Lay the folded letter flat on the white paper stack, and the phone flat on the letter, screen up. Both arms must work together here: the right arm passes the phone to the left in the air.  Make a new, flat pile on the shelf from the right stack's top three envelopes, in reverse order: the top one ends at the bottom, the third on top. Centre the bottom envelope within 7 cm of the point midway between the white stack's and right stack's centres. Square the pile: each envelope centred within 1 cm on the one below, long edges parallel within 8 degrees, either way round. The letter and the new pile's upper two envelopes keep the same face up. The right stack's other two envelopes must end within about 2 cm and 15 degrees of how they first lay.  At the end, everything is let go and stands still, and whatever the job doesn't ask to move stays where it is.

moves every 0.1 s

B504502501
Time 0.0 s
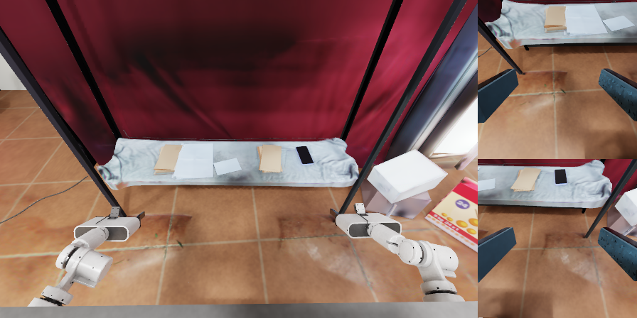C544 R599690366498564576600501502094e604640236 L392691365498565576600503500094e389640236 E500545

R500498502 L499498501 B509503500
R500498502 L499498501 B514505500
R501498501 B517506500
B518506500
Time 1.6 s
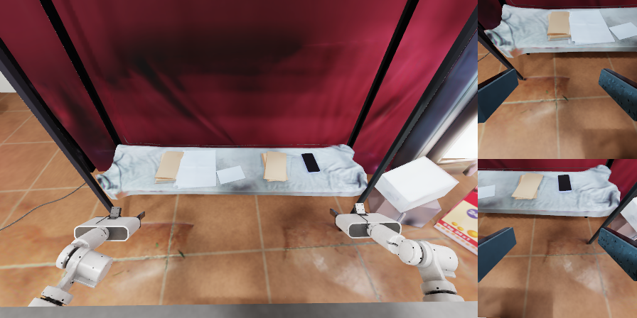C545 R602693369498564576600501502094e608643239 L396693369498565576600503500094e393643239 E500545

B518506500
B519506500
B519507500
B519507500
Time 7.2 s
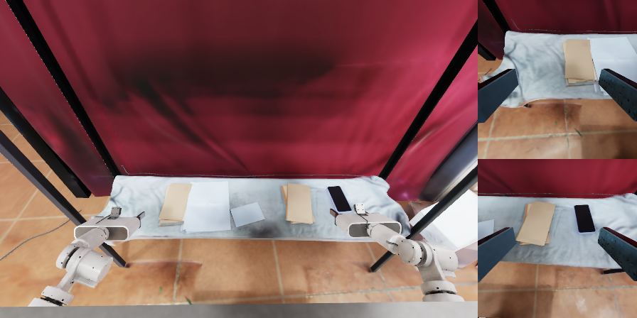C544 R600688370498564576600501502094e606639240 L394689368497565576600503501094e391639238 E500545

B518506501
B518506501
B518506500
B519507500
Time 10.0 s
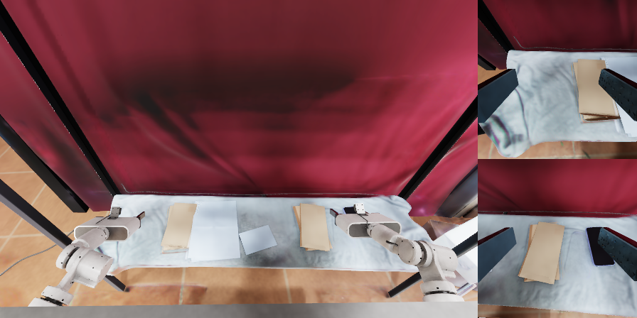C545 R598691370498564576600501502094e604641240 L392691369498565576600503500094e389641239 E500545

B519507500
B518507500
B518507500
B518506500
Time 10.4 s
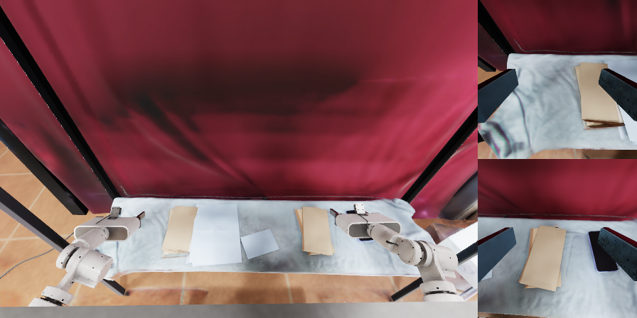C544 R597691373497564576600501503094e604641243 L391691371497565576600503501094e389641241 E500545

B518506500
B518506500
B518507500
B518507500
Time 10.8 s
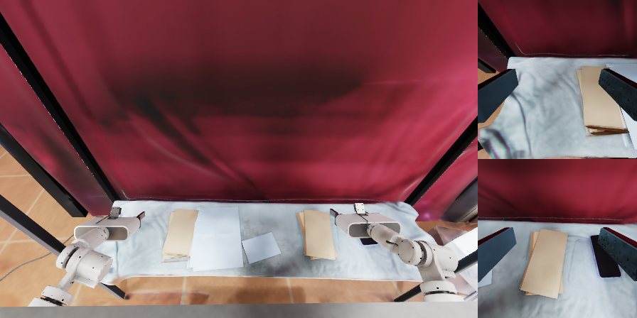C544 R595692371498564576600501502094e600643240 L388693370498565576600503500094e385642240 E500545

B519507500
B519507500
B519506500
B518506500
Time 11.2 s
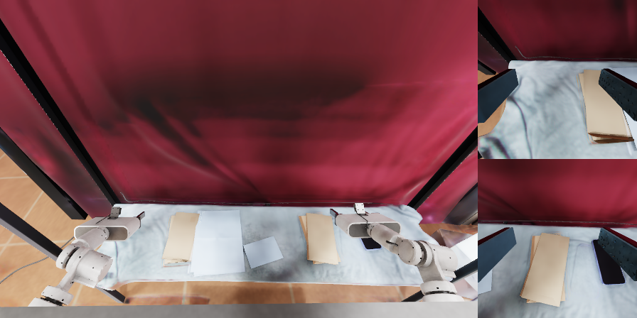C545 R602691370497564576600501503094e608641240 L396691368497565576600503501094e394641238 E500545

B518506500
B518507500
B518507500
B518507500
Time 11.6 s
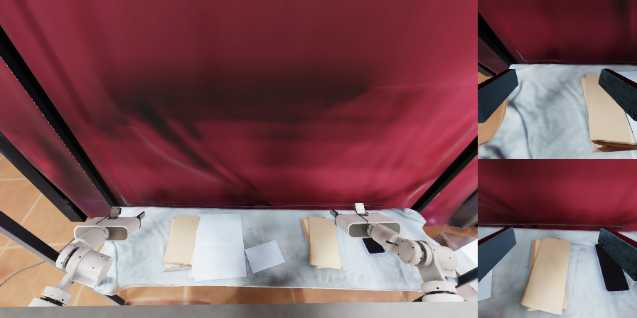C544 R599690372498564576600501502094e604640242 L393690372498565576600503500094e390640242 E500545

B518507500
B518507500
B518506500
B519506500
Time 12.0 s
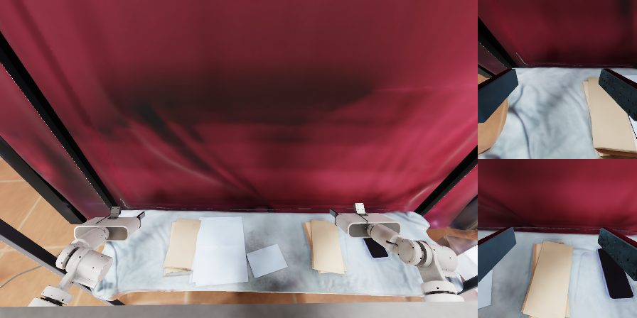C544 R595689369498564576600501502094e601639239 L389689368498565576600503500094e386639238 E500545

B519506500
B519507500
B518507500
B518507500
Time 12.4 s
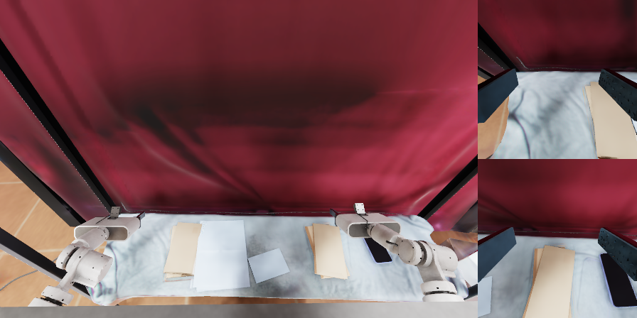C544 R600690373498564576600501502094e606640243 L393690371497565576600503501094e391640241 E500545

B518507500
B518507500
B518507500
B518506500
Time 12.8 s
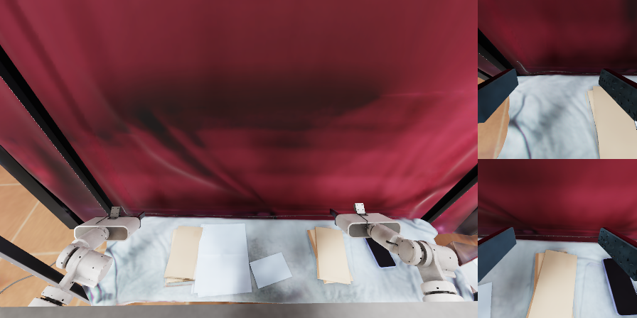C544 R599691371498564576600501502094e604642240 L392692370498565576600503500094e389641240 E500545

B518506500
B518506500
B519507500
B519507500
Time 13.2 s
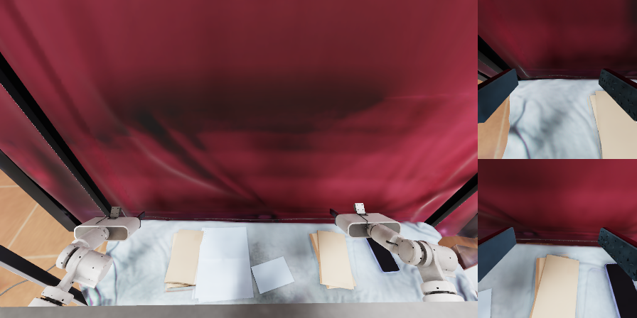C545 R605690369498564576600501502094e611640239 L399690368498565576600503500094e396640238 E500545

B519507500
B518507500
B518506500
B518506500
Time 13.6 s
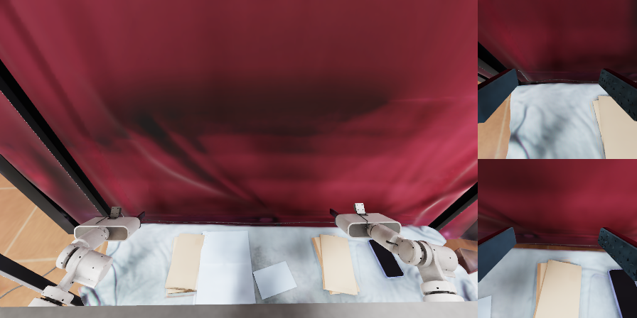C545 R598692372497564576600501504094e606643241 L392693367496565576600503502094e391642237 E500545

B518506500
B518507500
B518507500
B518507500
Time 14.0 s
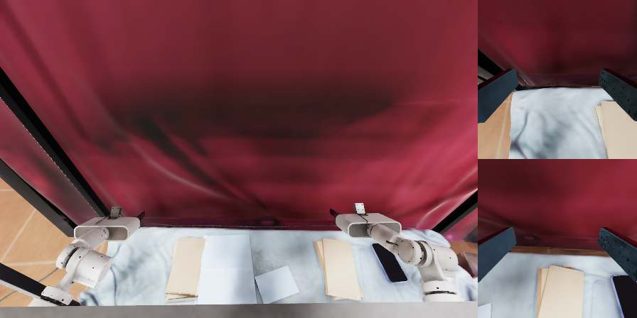C544 R599688373497564576600501503094e606638243 L393688370497565576600503501094e391638240 E500545

B518507500
B514505500
B509503500
B505502500
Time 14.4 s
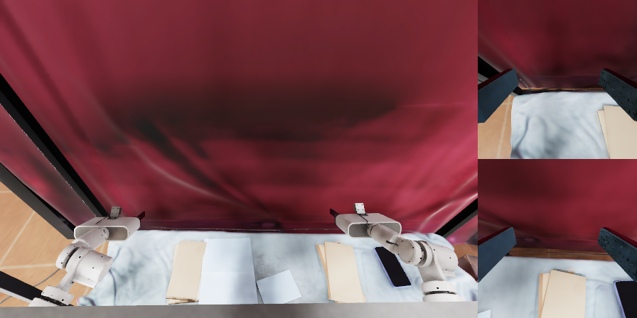C545 R600691371498564576600501502094e606642240 L394692369497565576600503501094e391641239 E500545

hold
hold
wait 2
R495501500e499500501
R483505501499499503500e498500503
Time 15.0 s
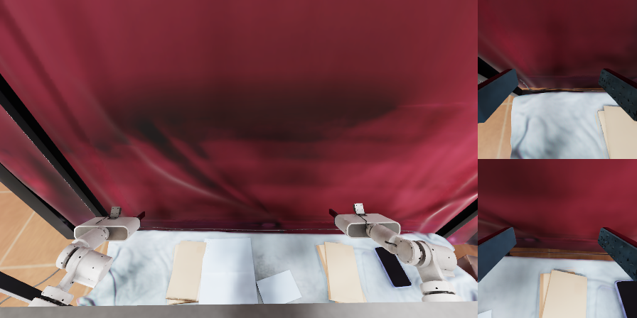C545 R597691368498565576600502501094e602641238 L392691369498565576600503499094e388641239 E500545

R467510501497497506500e497499507
R452512501496496508500e495499511
R438514499495495510500e494498514
R427516495494494510500e493498516
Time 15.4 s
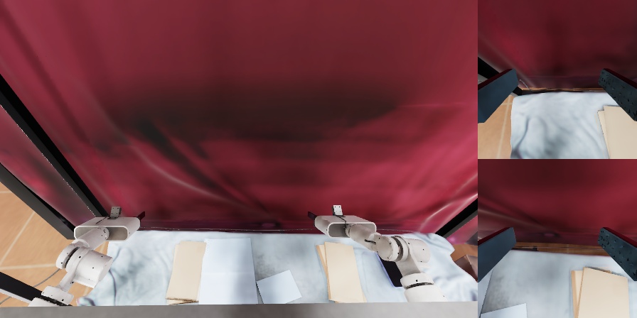C545 R578696368487568572599513506094e601641242 L392691369498565576600503499094e388641239 E500545

R421517489493493510500e492497518
R416518483491492510500e492496520
R417519477490492508500e492495523
R421519470490491505500e492494524
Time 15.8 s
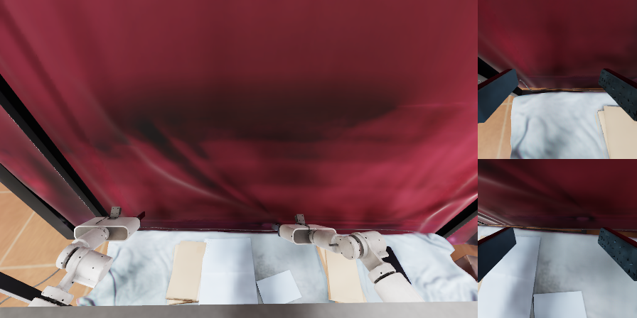C545 R537706359467575558594531514094e597638252 L392691369498565576600503499094e388641239 E500545

R429521465491490503500e493493524
R440523462491491500500e494491525
R454525460491492497500e494490526
R468526463493492494500e495489526
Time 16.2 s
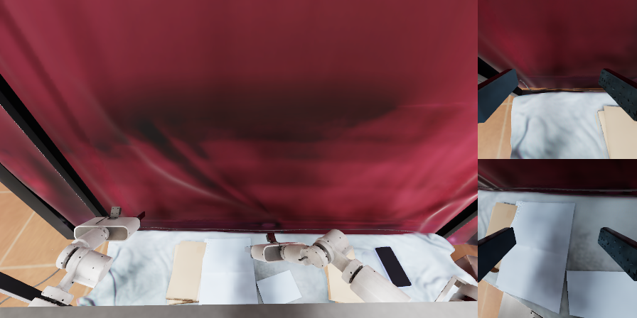C545 R515715343461581544592533521094e595635262 L392691369498565576600503499094e388641239 E500545

R484528468495493492500e495489525
R497527474497494491500e497488523
R510526483499496490500e497488523
R519524491500497489500e497487522
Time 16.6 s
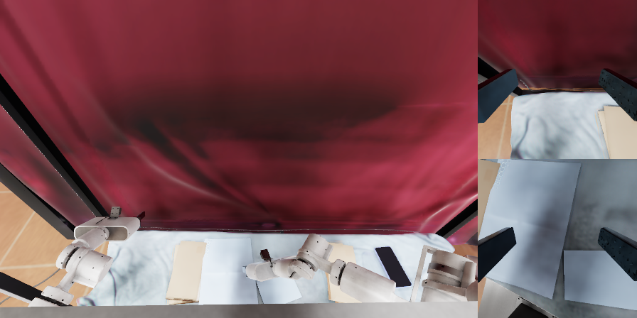C545 R513728331469588535594522526094e593630272 L392691369498565576600503499094e388641239 E500545

R525520499502497489500e497488520
R528515506503498489500e498489518
R528512510503499490500e498490516
R524508511503499493500e499491513
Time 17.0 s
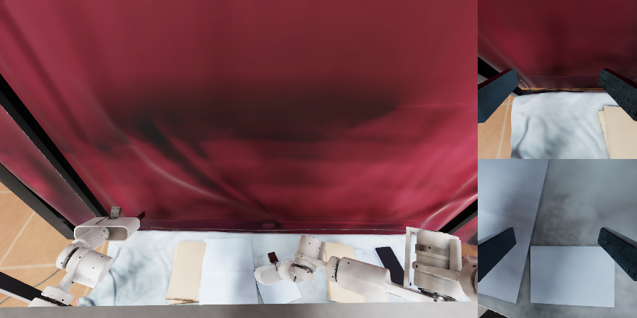C545 R526736333484591538596505529094e592625280 L392691369498565576600503499094e388641239 E500545

R518504510503500495500e500494509
R510502506502500497500e499497505
R503501502e500499502
hold
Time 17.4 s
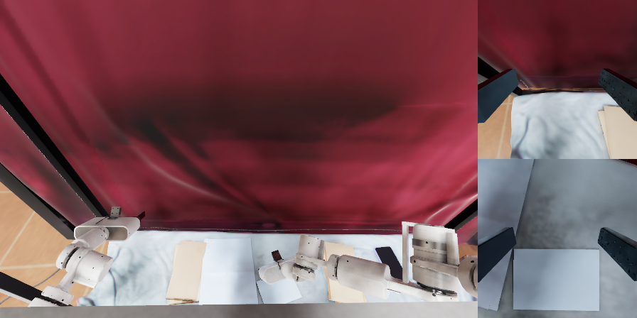C545 R530737335487591540596500529094e592624282 L392691369498565576600503499094e388641239 E500545

hold
hold
hold
R500505502500500500472
R499510504500500500472
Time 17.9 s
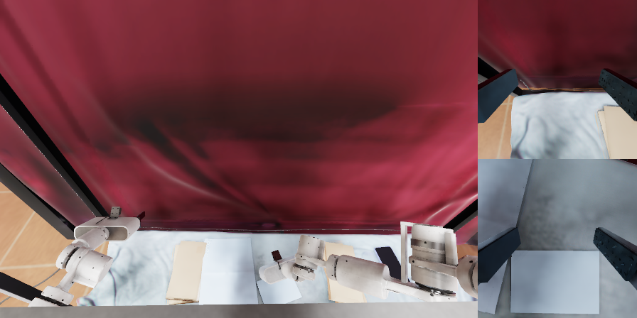C545 R530738336488591540596500529077e591624282 L392691369498565576600503499094e388641239 E500545

R499511503500501500483
R498510502500501500494
R498509502
R499508503
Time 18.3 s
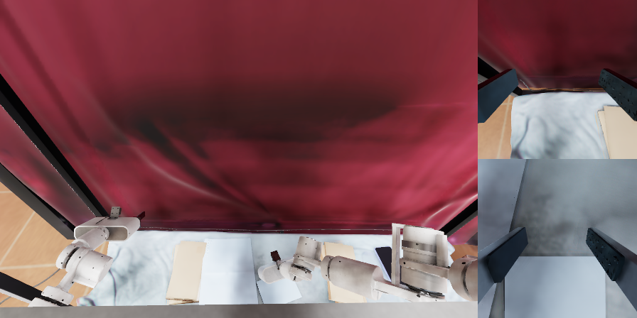C545 R530742337488591540596500528067e585624281 L392691369498565576600503499094e388641239 E500545

R499507502
R498506502
R499506502
R499505501
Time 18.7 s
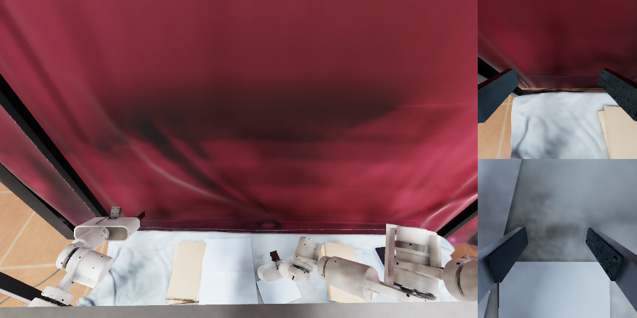C545 R529745338488591540596500528066e581623281 L392691369498565576600503499094e388641239 E500545

R499504501
R500504499
R500503498
R500503498
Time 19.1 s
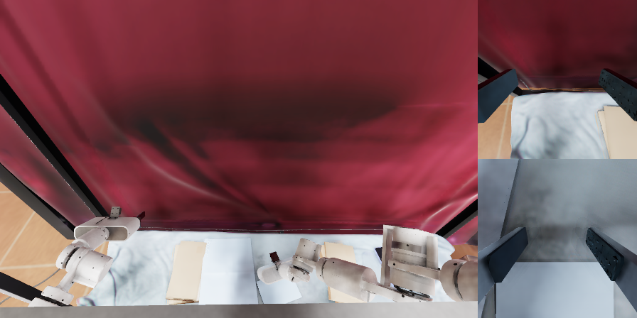C545 R529747338488591540596500528066e579623280 L392691369498565576600503499094e388641239 E500545

R500503498
R500503498
R500502499
R501501498
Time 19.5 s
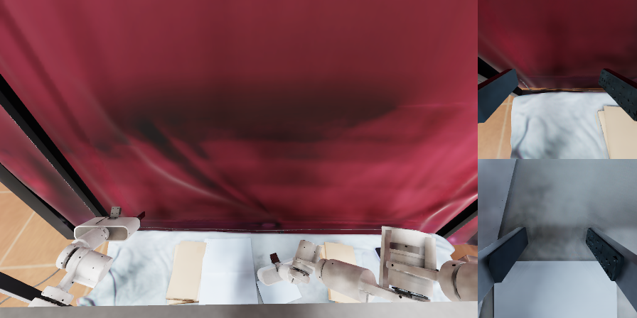C545 R529747337488591540596500528066e578623280 L392691369498565576600503499094e388641239 E500545

R501500497
R499500496
R502501497
R502501497e506505494
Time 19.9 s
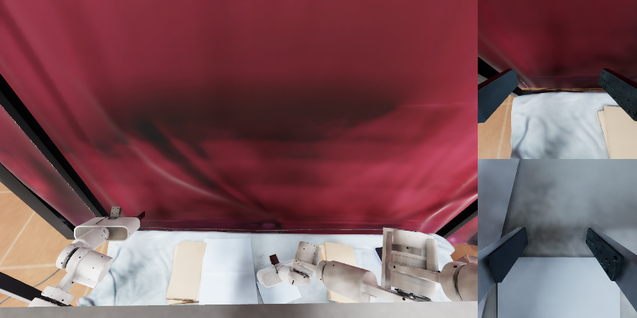C545 R529747336487591540596501529066e580624279 L392691369498565576600503499094e388641239 E500545

R502500497e506506494
R502501496
R501501498
hold
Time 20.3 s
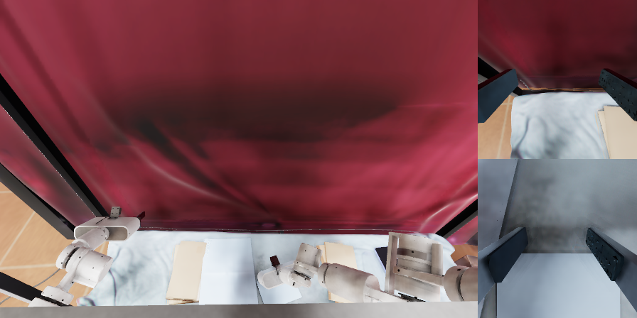C545 R529747335487591540596501528066e581625278 L392691369498565576600503499094e388641239 E500545

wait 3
R502502498 L502506499
R505504496 L505511498
R504503495 L506511498499500500500
R502502496 L505511499
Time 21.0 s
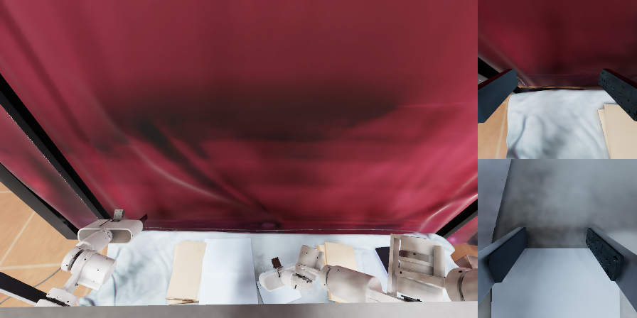C545 R531749333488591540596501528066e583626277 L394695368498566575600504499094e390641239 E500545

R503501493500503500500 L504510499499501499500
R506500489500506500500 L504509498
R508501488500506500500 L505509498
R506501491500505500500 L504507499
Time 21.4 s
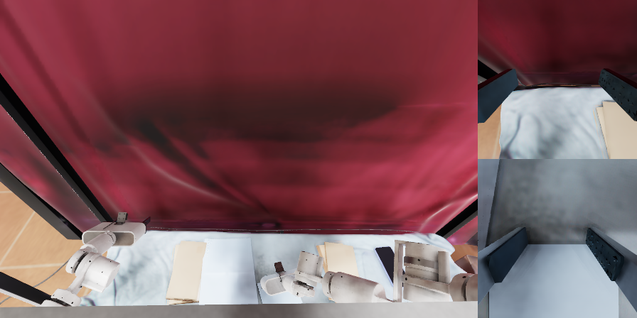C545 R533749329491591541598501520066e586628274 L396699368500566575600503498094e391641239 E500545

R506501491500507500500 L504508499
R508500489500510500500 L505510499
R508500488500510499500 L506511498499500500500
R507501488500509499500 L505511498
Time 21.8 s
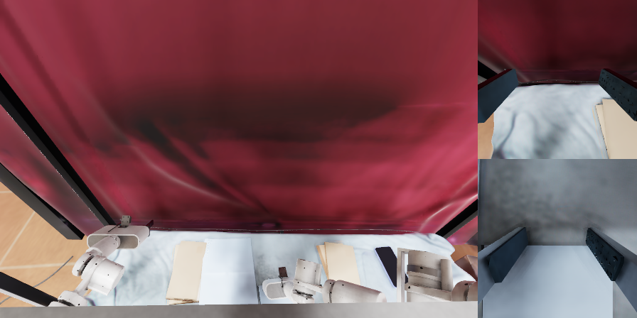C545 R536749325497591542600500506066e587630271 L398704367500567574600503498094e394641239 E500545

R505500489500509500500 L504510499
R503500487500505500500 L505510498499501499500
R501501486 L505509499
R501501486 L503509499
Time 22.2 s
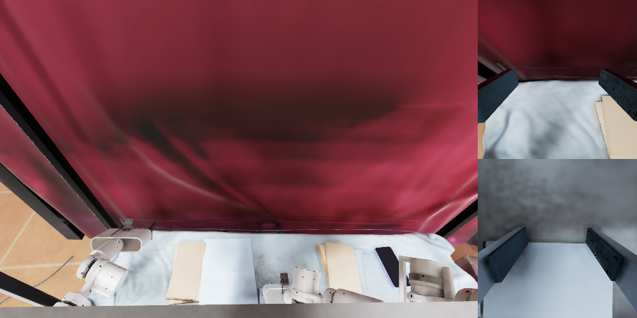C545 R537749319499591542600501500066e587632267 L400708366501568574600502497094e395641239 E500545

R501500486 L505509499
R501500486 L505510499
R500501486 L505510498
R500501486 L505509498499501500500e499500502
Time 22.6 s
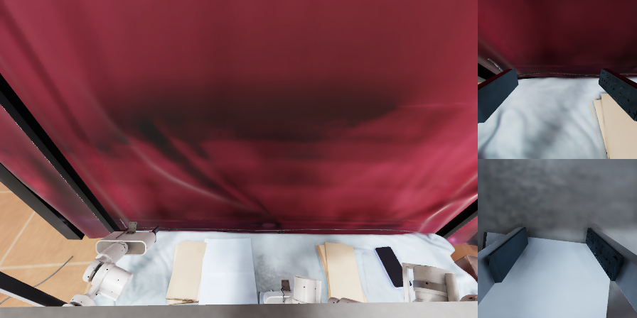C545 R537749314499591543600501500066e589633265 L402712365501568574600502497094e398642239 E500545

R501500486 L504509499e497500503
R501500486 L504509499
R501501486 L505509499
R500501486 L505509499
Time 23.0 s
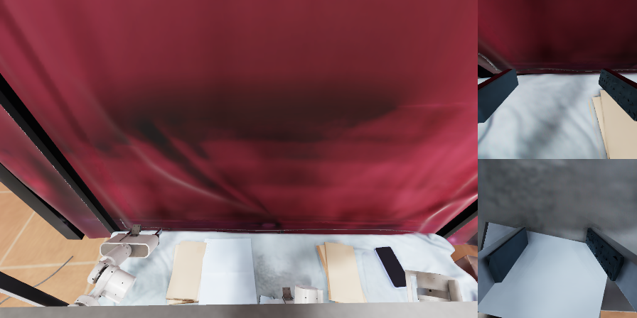C545 R537749308499591542600501500066e592635261 L404716365501568573600502496094e399641240 E500545

R500494491501498499500 L505509499499500499500
R501489495502496499500 L505510499e498500504
R501489497502495499500 L504509499
R502489495505491497500 L504509498
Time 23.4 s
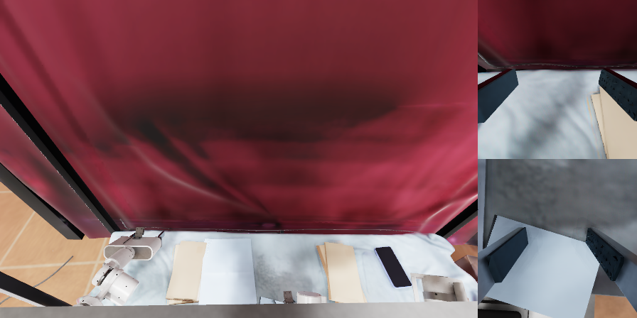C545 R537745305498590544600499505066e595635260 L405720364502569572600501496094e399641241 E500545

R501490492508488495500 L506510499499501500500
R501494493505491496500 L504507500
R500496493505490496494 L503506500
R501497492508487495494 L504509499
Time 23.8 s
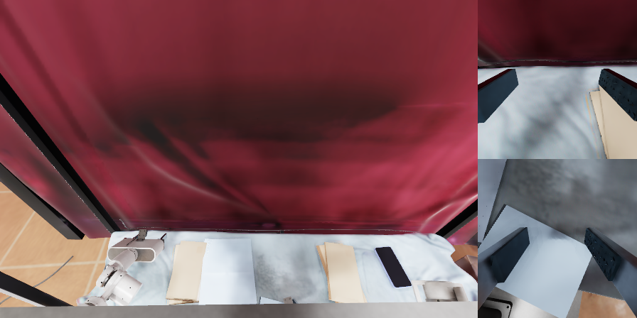C545 R537742302496584554597490523062e598636257 L407724363502570572600501496094e402641242 E500545

R501498490509486494495 L505510498
R501497490509486494500 L506509498499501499500e500500504
R500497490509487494500 L506509499e498500505
R500497490509487493500 L504510499
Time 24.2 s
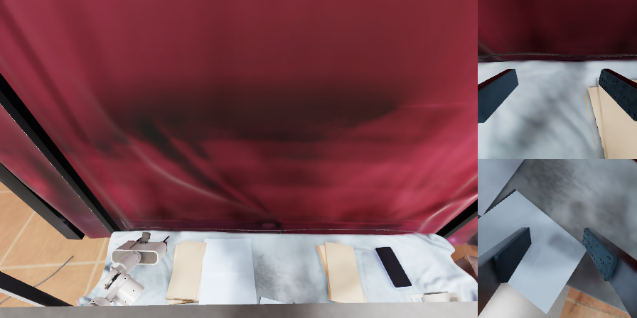C545 R538741298492578563590478538058e599637253 L409728362504571571600500495094e403641244 E500545

R502497490510487492494 L505510499
R500497490510487492494 L505510499
R500497490510487491495 L506509499
R500497490510488491500 L506509499499501500500e503499506
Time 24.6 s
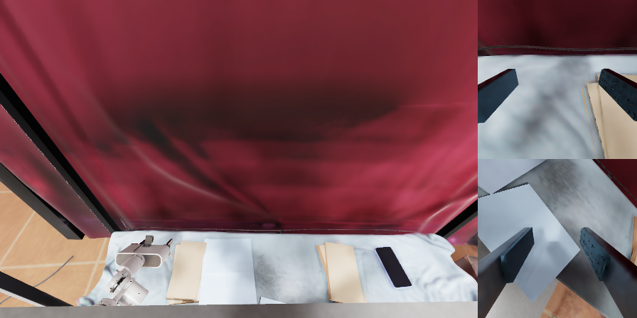C545 R539739294488567573575458551051e597638247 L412733362504571570600500495094e409640246 E500545

R500497489510489491500 L504506500e496500505
R499497490511489491500 L501502500
R499498490511489491495 L500501500
R499498489510490491495 L500500500
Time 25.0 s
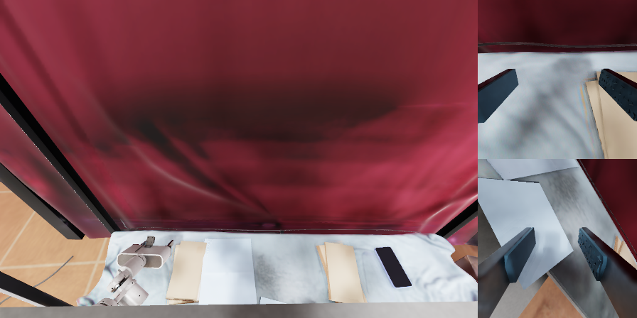C545 R540738289484557581559440554047e591639240 L412734361504571570600500494094e408640247 E500545

R499498489510491490495
R499498490511491490500
R498498489511491490500
R497498489511491489500
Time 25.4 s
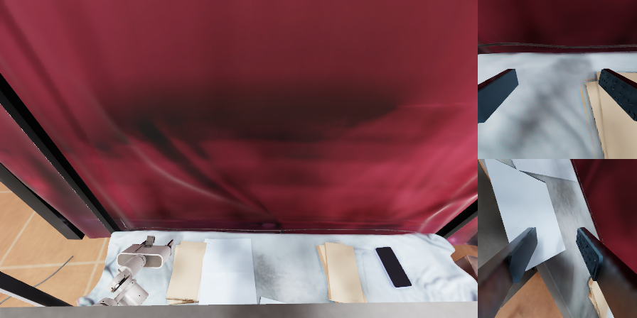C545 R541738286482547586543425550044e579638231 L412734362504571570600500494094e408640247 E500545

R497498489511492489500
R499501490511493490500 L500503499e473527490
R500502490511493489500 L501503498e472527491
R500502490511493489500 L503500497
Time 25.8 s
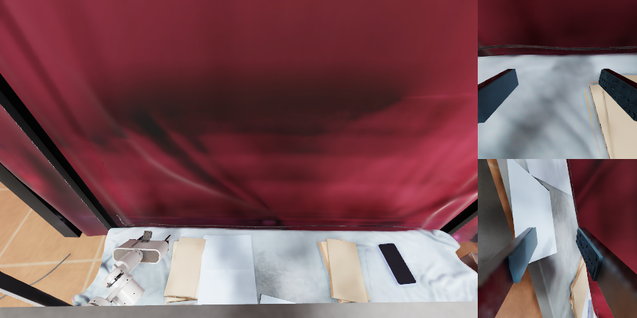C545 R546729286476534591520410539044e582638229 L416727366502570571600501496094e406643246 E500545

R500503490511494490500 L505498495
R500504490511495490500 L507496495
R500509493507497493500 L507494495
R500512497504499497500 L507493495
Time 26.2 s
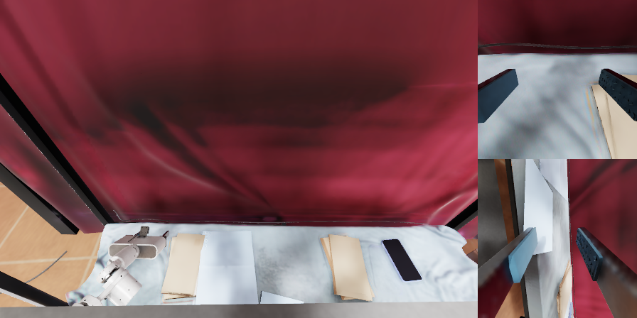C544 R544718280474526593507404528044e579634223 L414716364502570571600501496094e399639242 E500545

R500511498 L506493495
R500510498502500498500e505515502 L505492496
R500508499e505514502 L504490498
R500508498501499499500 L503492498
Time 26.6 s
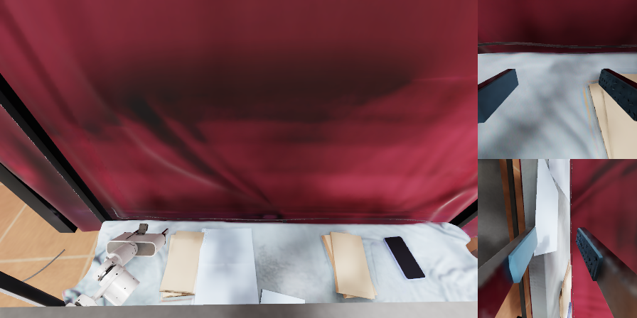C545 R543719281474523594504403525044e579637224 L413712364502571571600500496094e395642241 E500545

R500507499 L502492498
R499507499501500499500 L501495499
R500505499502500498500 L501495499
R500505499 L501496499
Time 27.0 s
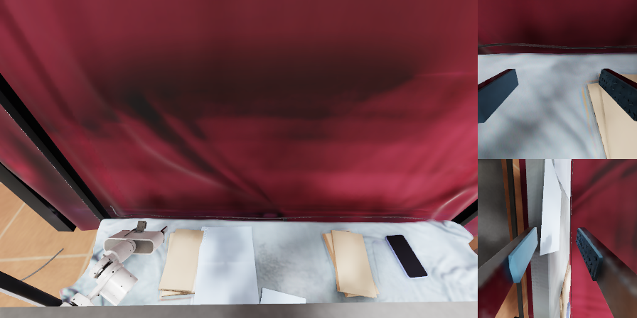C545 R542720280474522594502403523044e577639223 L413711364503571571600500496094e393644241 E500545

R500506499 L501496500
R500505499501499499500 L500495500
R500504499 L500497499
R500503499 L500497500
